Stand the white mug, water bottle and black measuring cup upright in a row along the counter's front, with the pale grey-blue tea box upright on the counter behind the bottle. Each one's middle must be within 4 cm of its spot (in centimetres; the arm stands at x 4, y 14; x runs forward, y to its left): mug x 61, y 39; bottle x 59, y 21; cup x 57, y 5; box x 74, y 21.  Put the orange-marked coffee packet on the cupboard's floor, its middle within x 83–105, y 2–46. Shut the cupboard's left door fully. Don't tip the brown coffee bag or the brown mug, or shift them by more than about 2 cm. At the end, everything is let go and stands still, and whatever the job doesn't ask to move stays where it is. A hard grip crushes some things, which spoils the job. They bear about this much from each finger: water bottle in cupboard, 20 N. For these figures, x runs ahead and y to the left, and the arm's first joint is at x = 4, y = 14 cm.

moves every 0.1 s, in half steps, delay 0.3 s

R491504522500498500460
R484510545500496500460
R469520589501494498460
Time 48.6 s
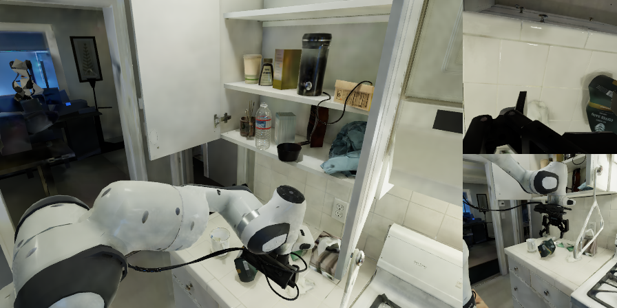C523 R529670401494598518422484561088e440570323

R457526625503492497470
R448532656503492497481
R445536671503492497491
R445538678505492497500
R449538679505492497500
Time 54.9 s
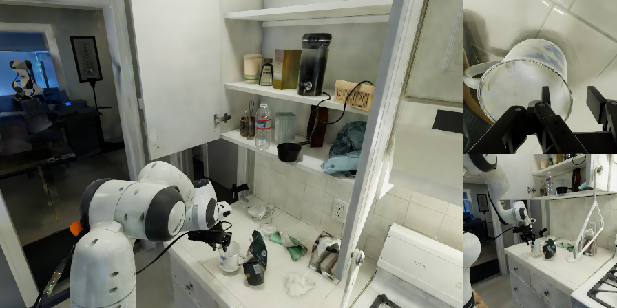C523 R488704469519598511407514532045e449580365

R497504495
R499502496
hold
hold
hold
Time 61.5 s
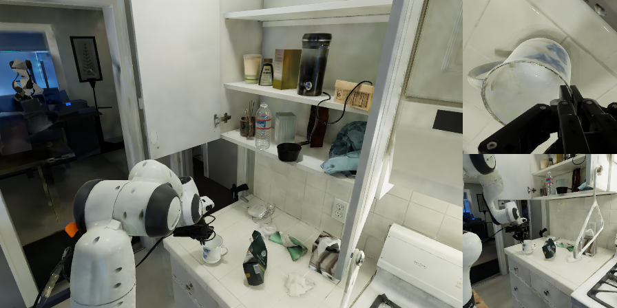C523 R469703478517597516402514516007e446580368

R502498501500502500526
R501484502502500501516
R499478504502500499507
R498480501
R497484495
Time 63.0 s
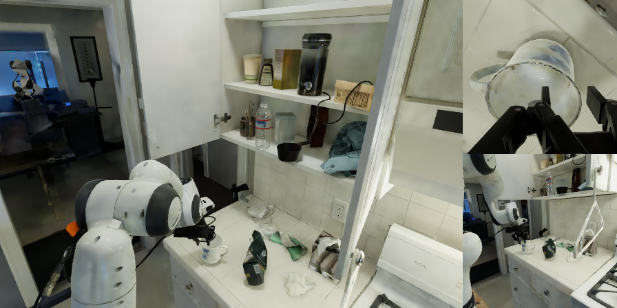C523 R470704477517597516403514517045e446580367

R571452440522504477540
R581474439525504474540
R584490438526502477530
R582502437525500480520
R582506437524498484510
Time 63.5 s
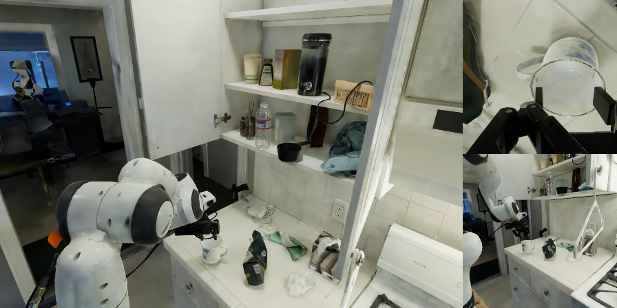C523 R481691470531592523406526522067e445575355

R583510433522498490500
R582512431521496494500
R577514432520496498500
R575514433517496499500
R563512444512496502500
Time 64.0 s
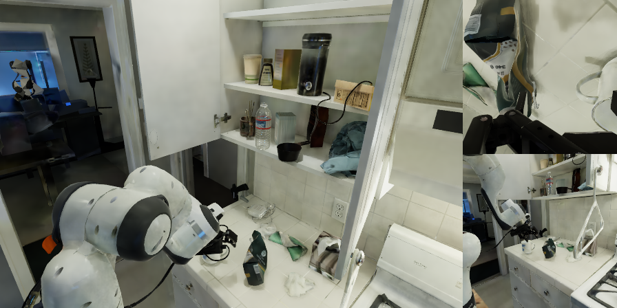C523 R496693458543584534410535526088e447573348

R552508453510496503500
R539504470507496504500
R529504480507496504500
R519502493505496504500
R511498504
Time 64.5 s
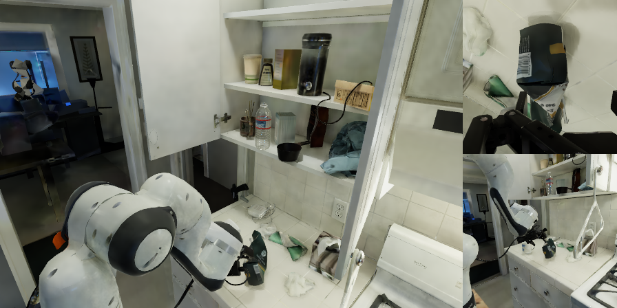C523 R510696444544580540411535528088e451573344

R509496513
R505496516
R505496516
R507496517
R509496513
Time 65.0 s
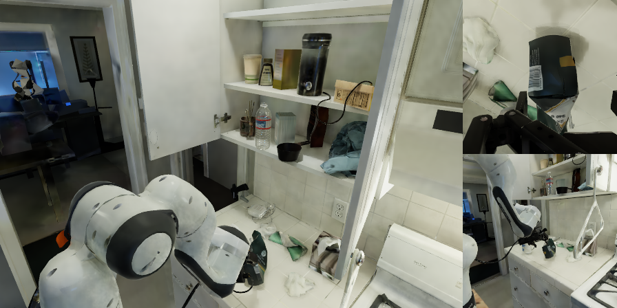C523 R512697441544580541410534528088e452573343

R507500511
R504506507
R503508505
R501508504
R499504502
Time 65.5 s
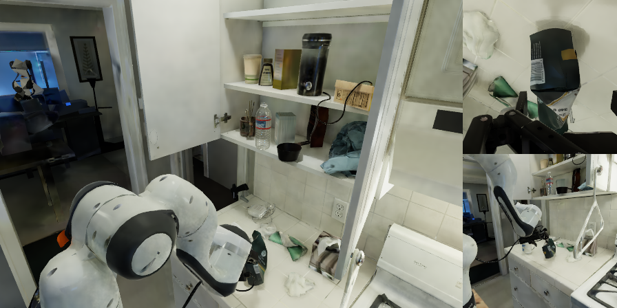C523 R513695442542579543410533528088e452573344

hold
hold
hold
hold
hold
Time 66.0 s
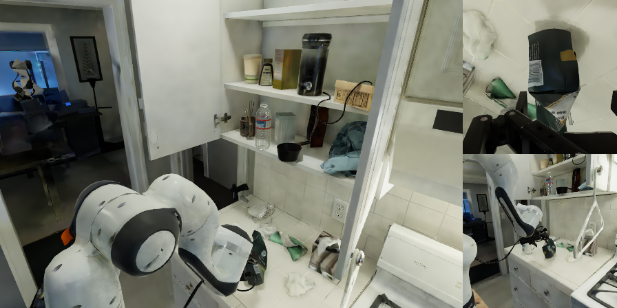C523 R513696443542580543410533527088e453573346

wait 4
R506504500500512500500
R512512502498524499500
R521522506498528499500
R522534509498528499500
R524550516498522499500
R531560522498516499500
R532560526498510499500
R531556528498506499500
R527546527
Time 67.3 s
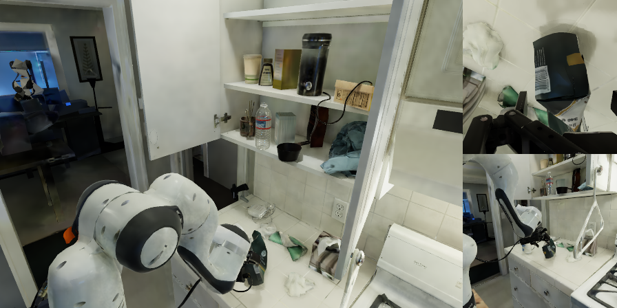C523 R516699443547580538413533537088e453574348

R522540524
R515528519
R509520513
R505514510
R502510507
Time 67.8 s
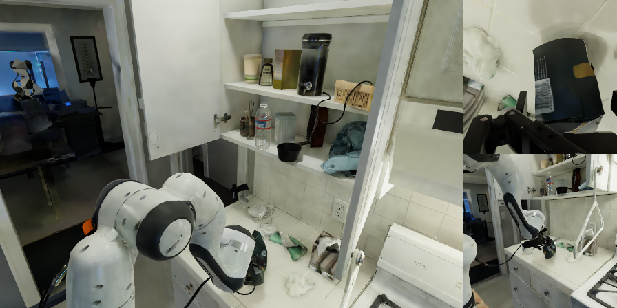C523 R521707446548580536414534539088e457577356

R502510507
R500510506
R500510506
R501508504
R499504504
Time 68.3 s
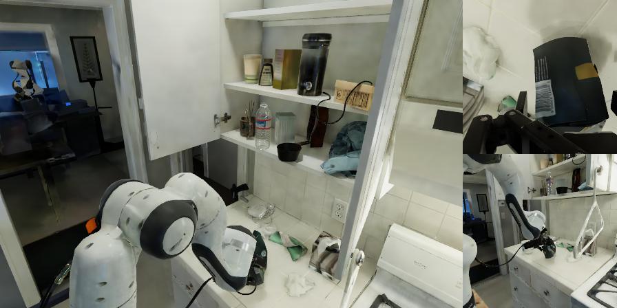C523 R521708447548580536415534539088e458578358

hold
hold
hold
hold
R498498499500500500460
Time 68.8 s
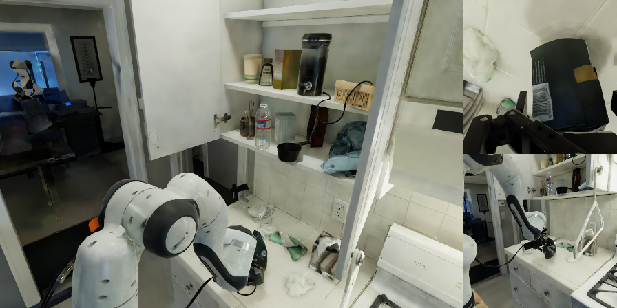C523 R522709448548580536415533540088e459579359

R498498499500500500460
R498484499500500500460
R498470499500500500460
R499454498500500500460
R500442494499500498460
R499450489499500498460
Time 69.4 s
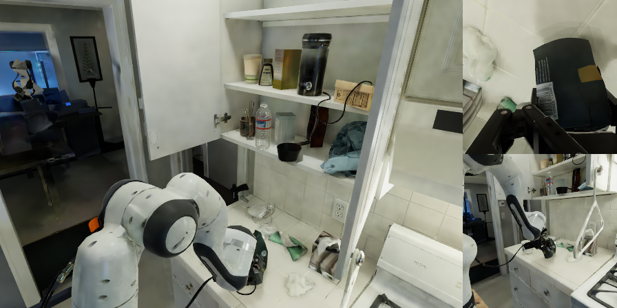C523 R521709448548580536415533540061e458579359

R496464480499500498460
R495480475
R496488474
R495490475
R496490478
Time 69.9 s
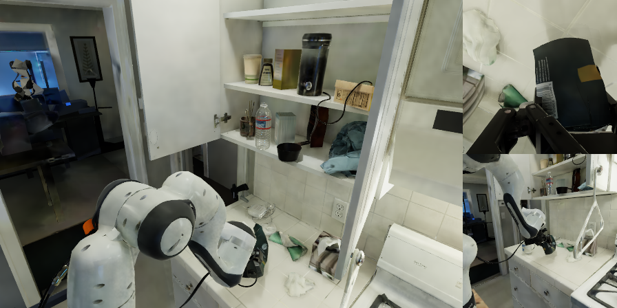C523 R522702451548580537414533540059e457577357

R498488480
R498490485
R500492492
R501498496
hold
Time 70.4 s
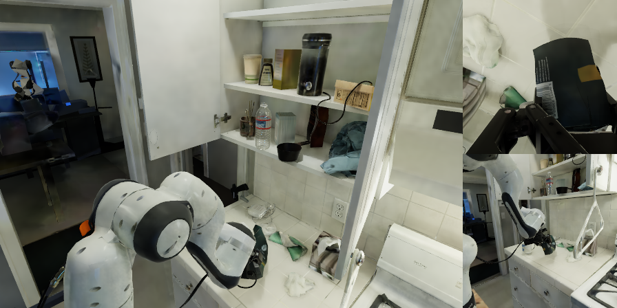C523 R521702449548580537414533539059e456577355

R501504502
R503504503
R503502505
R503502505
R503502505
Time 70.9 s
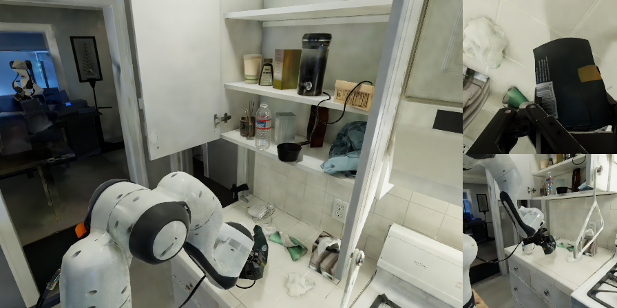C523 R521701447549580536415534540059e455576353

R503502505
R503502505
R503502505
R499498523
R496494539500502500490
R489488576502504499490
R482482607503506497490
R467478647503508497490
R459476676503510497490
R444482690503512497490
R436488694502514499490
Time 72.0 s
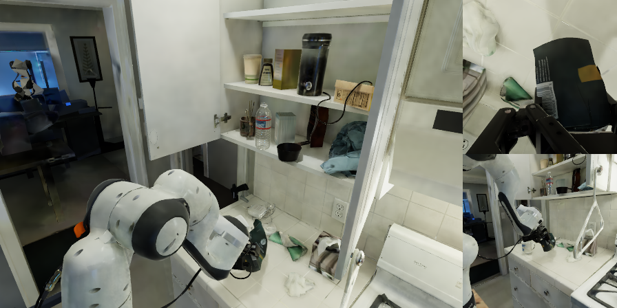C523 R519697456550579535416534543059e454577356

R413506680500516500490
R396518667500518500490
R387534635498516501490
R385542609499518502490
R402546581499516502490
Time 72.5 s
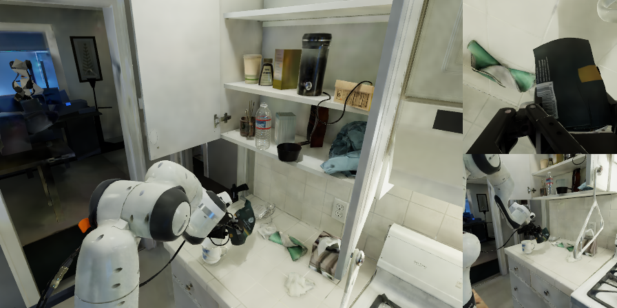C523 R504692487554579531421534551059e451582370

R420544563502516501490
R443538549502514501490
R456534541502512501490
R469530534502510501490
R474528530502510501490
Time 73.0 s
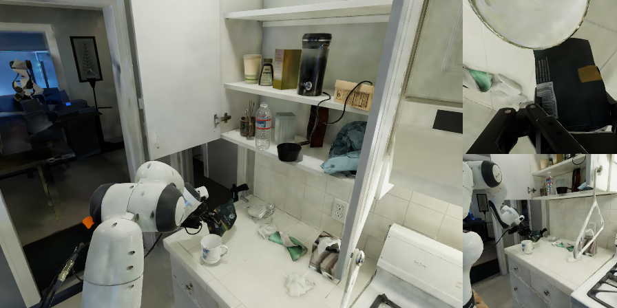C523 R480699503555580524425534556059e445591383

R480528525502508501490
R485528523502508501490
R488526519502506501490
R492524519504506499490
R495522515504506499490
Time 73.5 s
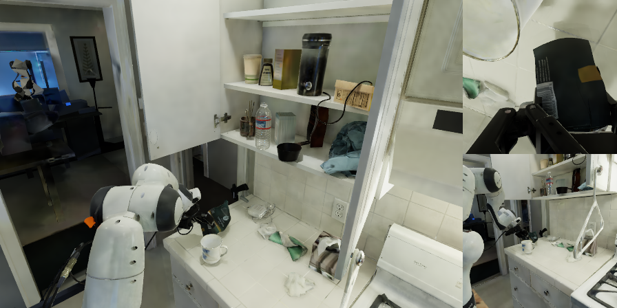C523 R474704506555580522426535558059e442595388

R498522514504506499490
R502520515502506499490
R504518514
R504512514
R504510514
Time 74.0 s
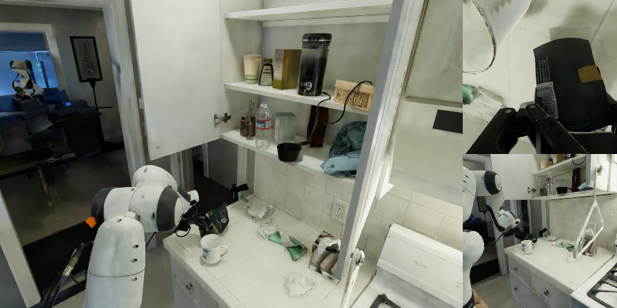C523 R472707507555581522427534559059e442597389

R505506512
R505506512
R505506510
R505506510
R503506509
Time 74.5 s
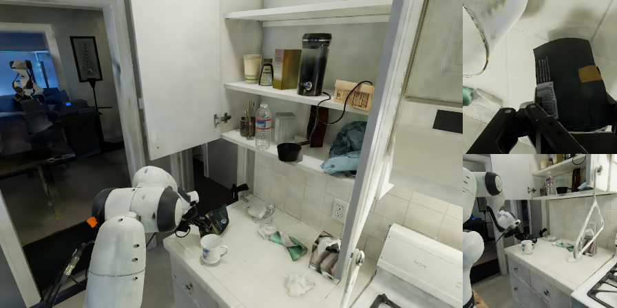C523 R472708507555581521427534559058e442598390

R504504507
R503502505
R503502503
hold
hold
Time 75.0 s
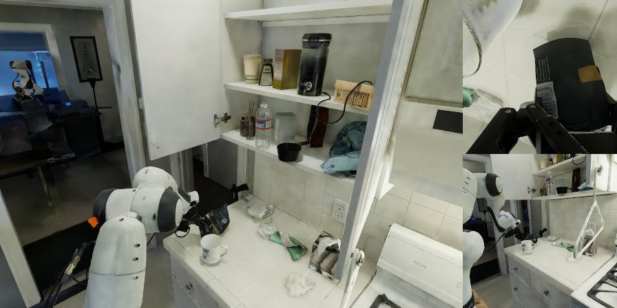C523 R472708508556580521428534561058e442599391

hold
hold
hold
R499502498500500500530
R499502498500500500530
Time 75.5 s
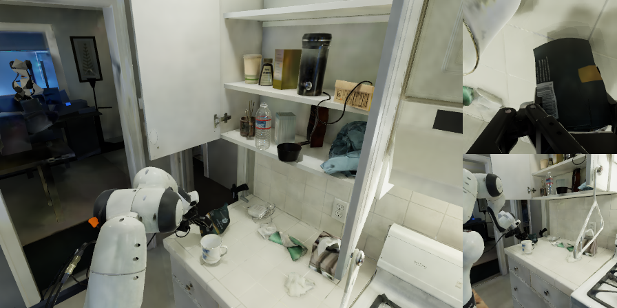C523 R473708509556580521428534561058e442599391

R499502498500500500530
R499500498500498500522
R498498499502498501512
R498496499
R498496499
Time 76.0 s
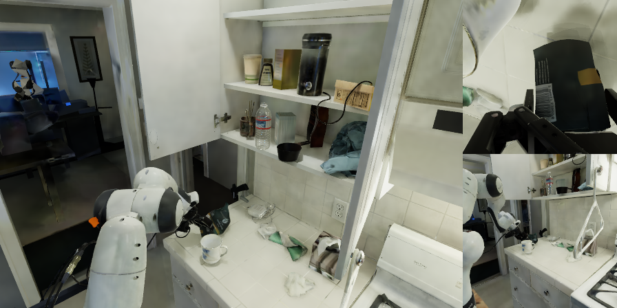C523 R473709509556580521429534561080e442599392

hold
hold
hold
R499498498
R501498496
R502498494
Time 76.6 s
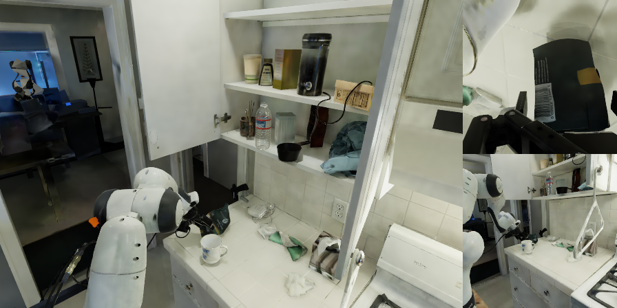C523 R472709509556580522428534561088e442599392

R502498494
R502498494
R504496495
R503498497
hold
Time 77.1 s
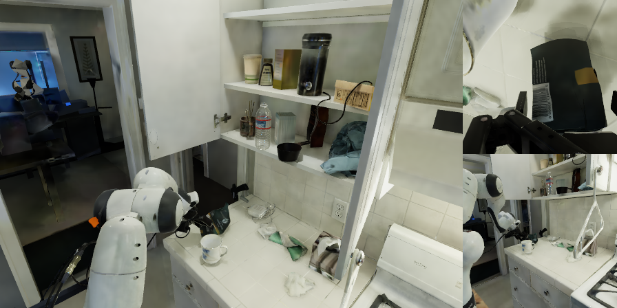C523 R472709509556580522428534561088e442599392

hold
hold
hold
R487478494501500498500
R472456487503498497500
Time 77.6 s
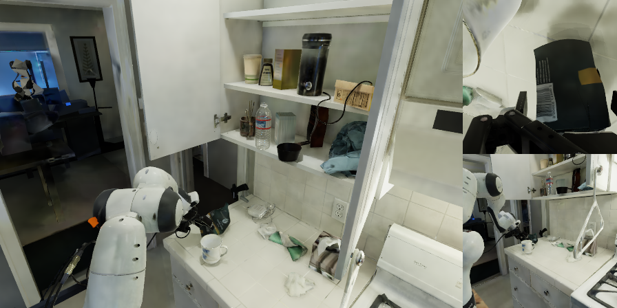C523 R472709508556580522428534561088e441598390

R462420474508496494500
R456394459512494493500
R480388444514494494500
R506394433514494496500
R554406427515494500500
R591414423513494504500
R613400430511496505460
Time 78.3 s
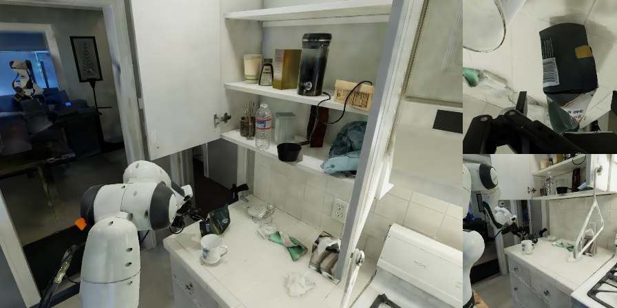C523 R468694505558576530427532560088e440590382

R622382437508496507460
R611360451507496504460
R600346460506496506464
R589340471504498507474
R582338477502498507485
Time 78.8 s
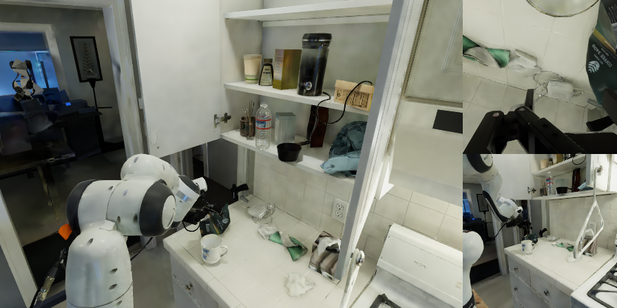C523 R487675494556574538425525562069e444579365

R582338485500498506495
R586336493
R588336500499500504500
R589336504
R587336508496500505500
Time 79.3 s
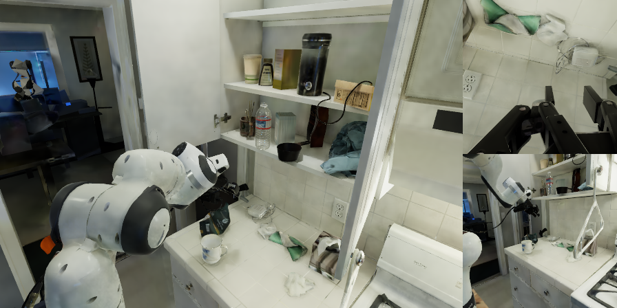C523 R505645488553574542424519563038e445573350

R586336512496498505500
R585338518496498507500
R585340524496498507500
R575362534496498505500
R567382541496496505500
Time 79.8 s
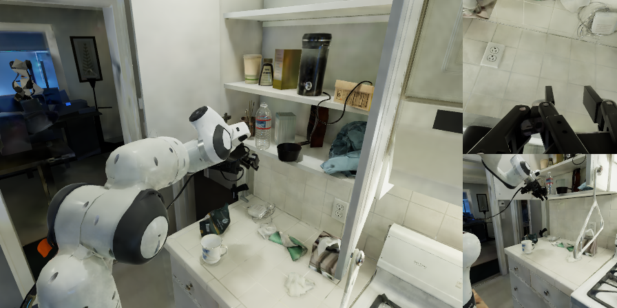C523 R523612484553573543425516564038e446572346

R550418547496496505500
R538440547496496505500
R521470546494494505500
R508488542494494505500
R501500538494494505500
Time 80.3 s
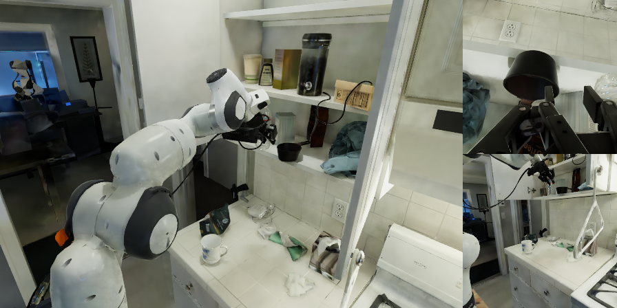C523 R536587482553573543426514566038e450574352

R496506532496494505500
R495506530496494505500
R494506525496494505500
R497500524497494503500
R499488518
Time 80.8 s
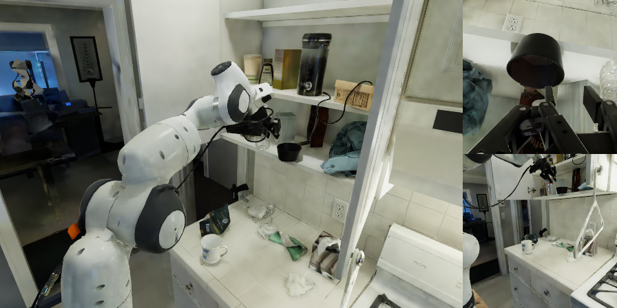C523 R539584485552574543426514566038e452577357

R501480511
R499476502
R499482498
R497490495
R499500498
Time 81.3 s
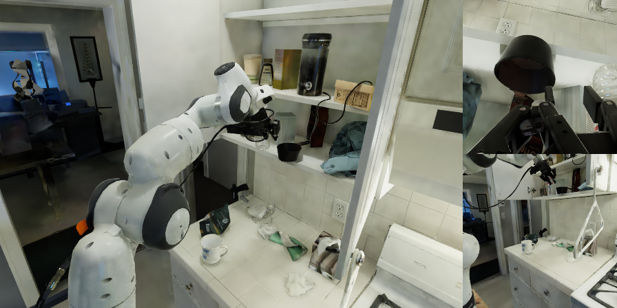C523 R538586488550576542424514563038e454579361

R499504498
R499506498
R499506498
R499506498
R499506498
R497506497
R496504499
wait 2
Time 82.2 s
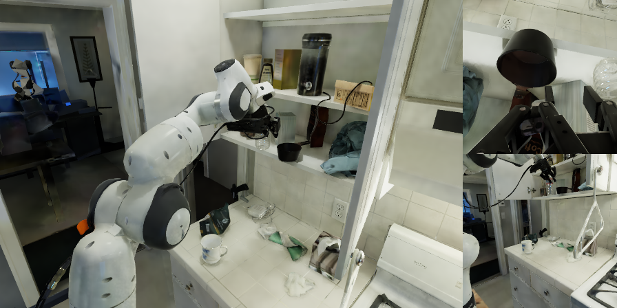C523 R539584488550575543424514564038e454579362

R496498499
R496498499
R512512502
R528528504502502501500
R538540514
R544548522
R543548530
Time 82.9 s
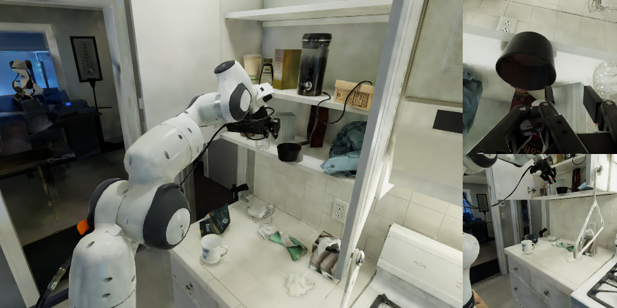C523 R539585488550576542424514563038e454579362

R540544533
R534536531
R530528530
R526520525
R522514524
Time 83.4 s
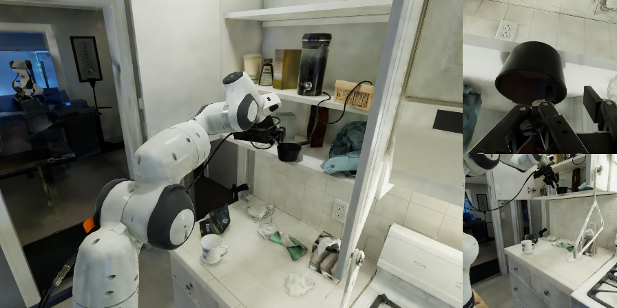C523 R544594490549576542425513564038e456580363

R519506519
R516500515
R514496515
R512494514
R512494514
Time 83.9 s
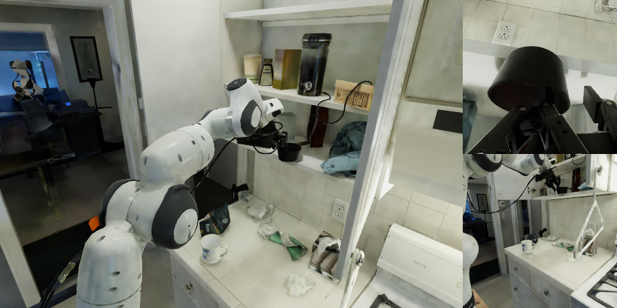C523 R547598492549577542425513565038e457581366

R513496512
R511496512
R508498509
R503498505
hold
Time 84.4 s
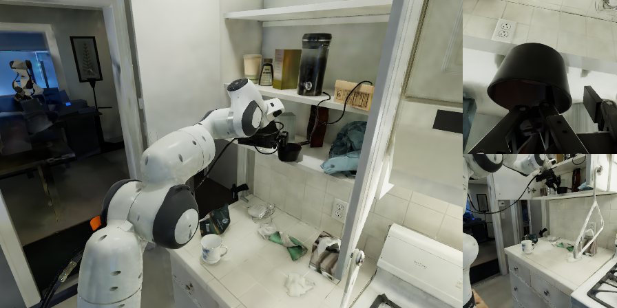C523 R548598493550576542424513564038e458582366

hold
hold
hold
hold
hold
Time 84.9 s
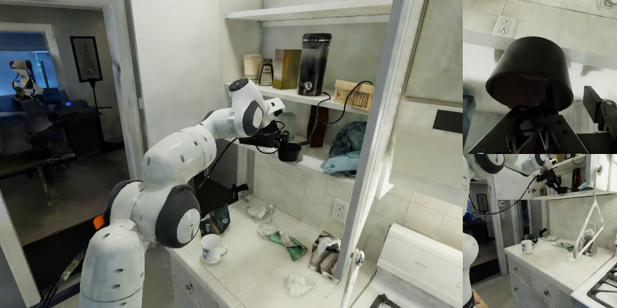C523 R549598494550575543425514564038e458583368

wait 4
R497502497498502499462
R497502497498502499462
R497492497498502499464
R499482496498502499475
R501470496498502499486
R501462496498502499495
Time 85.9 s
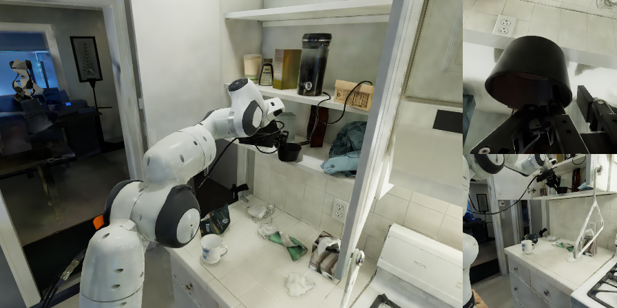C523 R549598494550575543424514564019e458583368

R502468499500502500495
R503480503500500500495
R505492506
R505498506
R505498506
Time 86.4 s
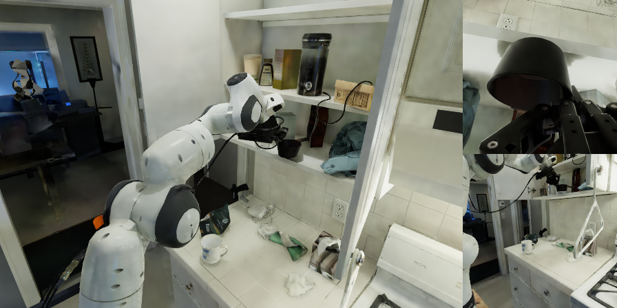C523 R548593493550575543425514565004e458583368

R505498506
R505496504
R505498504
R504498501
R504498499
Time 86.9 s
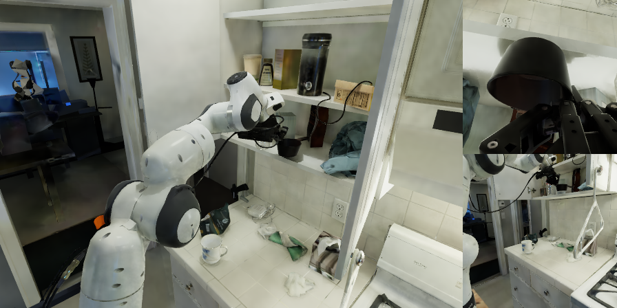C523 R548593494550575542425514564004e458583368

hold
hold
hold
hold
hold
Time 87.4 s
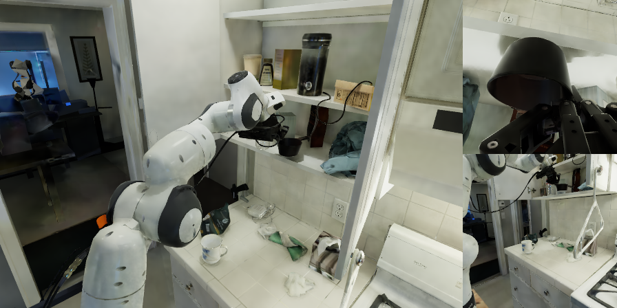C523 R549592494550575542425514564004e459584369

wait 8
R493502488500504500495
R487502475
R470506447500512500495
R454508419500518500495
R429518376502530501495
R408528342502536499495
R400550323502540499495
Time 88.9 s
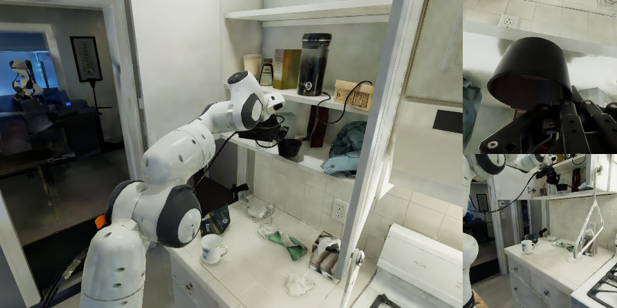C523 R548593491551576540427514567004e456581364

R398572316502540499495
R409612326502540499495
R423644340503542497495
R446674364503540497495
R461690383503538497495
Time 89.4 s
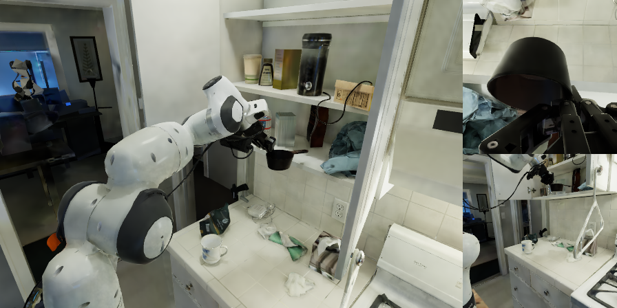C523 R536597469559576528444514581004e447573346

R480694402504536495495
R490694415506532495495
R497692428506530494495
R500688433507528496495
R501688442507526496495
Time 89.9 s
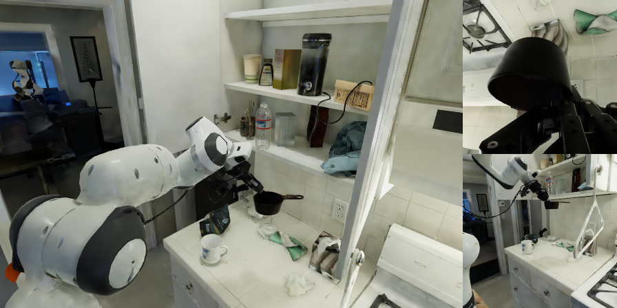C523 R528632446564576507470517594004e441570332

R505690449507524496495
R508692454505522497495
R509694459505520497495
R509680465507518498495
R506666473506516500495
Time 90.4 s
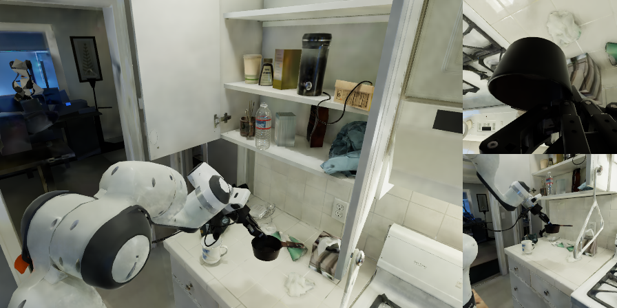C523 R529664435566575496487517598004e443571336

R506638481506512500495
R504614487506508500495
R504590493506504500495
R504574495506502500495
R504558499506502500495
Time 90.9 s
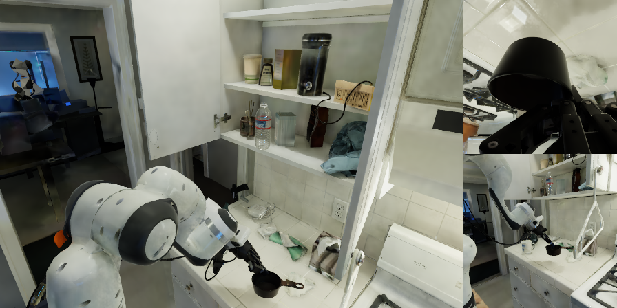C523 R531695427565575487499517599004e450574349

R504550501507500498495
R505540506507500498495
R505536506506498500495
R504532507506498500495
R504528507506498500495
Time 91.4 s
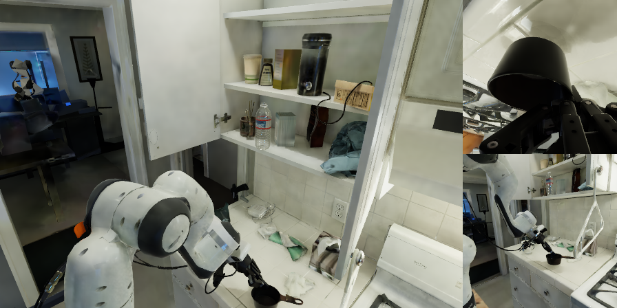C523 R531708424564575485503517598004e455577357

R503526509506498500495
R503524509506498500495
R503520509506496500495
R503520509506496500495
R502514507506496500495
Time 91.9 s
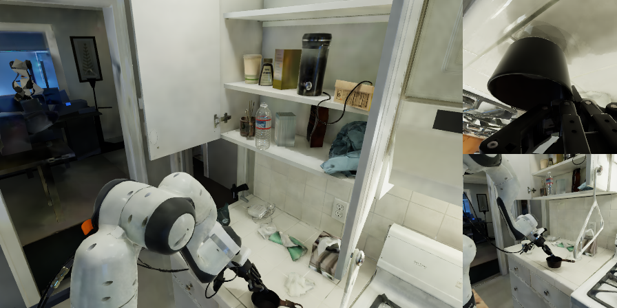C523 R531712424564575484504517598004e457579360

R502510507506496500495
R501508509506496500495
R501506509506496500495
R501506509506496500495
R502506507506496500495
